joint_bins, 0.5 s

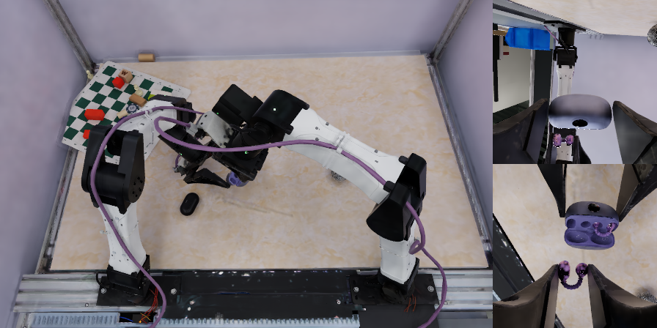R joints 56 109 115 -72 -6 -11, 227 43 206, 10 39 -91, 93 -37 -6, 29. L joints -14 116 82 -77 52 -70, 261 80 125, -42 -70 -57, 89 -45 -10, 65. Camera -156 10 960, 47 3 -88, 0 -100 -4

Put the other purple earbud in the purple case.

130 136 132 132 130 131 67 128 128 128 128 128 128 70
